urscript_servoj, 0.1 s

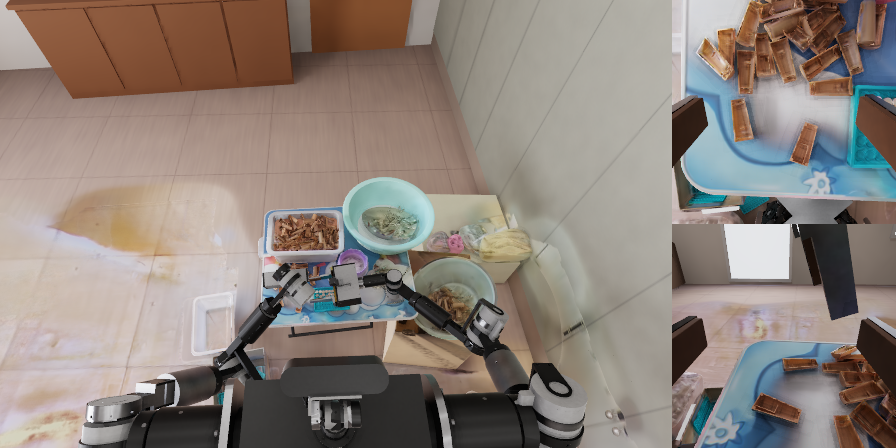R joints 144 -85 -157 -50 141 53 -98, 483 57 122, -9 99 -11, 100 9 0, 74. L joints -112 -113 140 -99 16 118 -49, 510 138 131, 34 2 -94, 8 -100 1, 74. Camera -91 12 1357, 57 -3 -82, -4 -100 1
servoj([2.5197, -1.4876, -2.7489, -0.8711, 2.4622, 0.9267, -1.7086]) # right
rq_move(0) # right
servoj([-1.9528, -1.9771, 2.4405, -1.7196, 0.2801, 2.0609, -0.8616]) # left
rq_move(0) # left

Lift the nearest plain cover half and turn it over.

servoj([-1.9609, -1.9806, 2.4127, -1.6922, 0.2621, 2.0668, -0.8648]) # left
